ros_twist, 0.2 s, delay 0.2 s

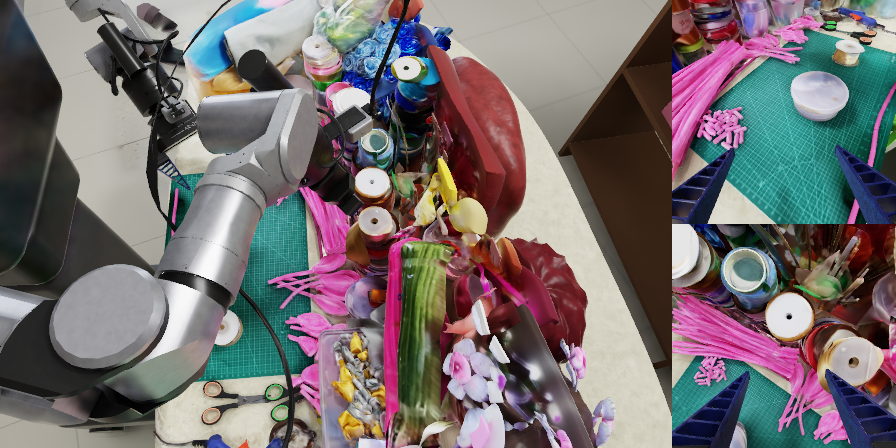R 461 22 216, 36 26 -89, 59 -81 0, 78. L 200 161 80, 50 -71 -49, -82 -57 1, 102. Camera 435 -368 886, 2 44 -90, 100 -7 -2

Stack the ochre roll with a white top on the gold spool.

right_twist: {linear: {x: 0.034, y: 0.024, z: -0.004}, angular: {x: -0.03, y: 0.06, z: -0.02}}
right_gripper: {position: 0.077}
left_twist: {linear: {x: 0.000, y: 0.000, z: 0.000}, angular: {x: 0.00, y: 0.00, z: 0.00}}
left_gripper: {position: 0.103}
